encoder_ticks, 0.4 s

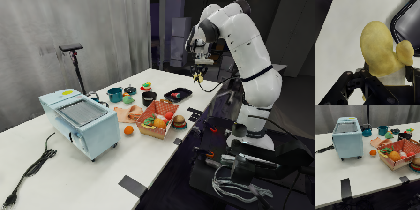R joints -13 37 -50 -104 37 125 -11, 357 -543 142, 5 -1 -100, 93 37 4, 60. Camera 163 689 598, 36 -78 -52, -91 -42 0
1895,2464,1478,864,2471,3475,1919,60

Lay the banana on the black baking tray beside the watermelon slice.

2025,2483,1467,874,2455,3454,2165,20
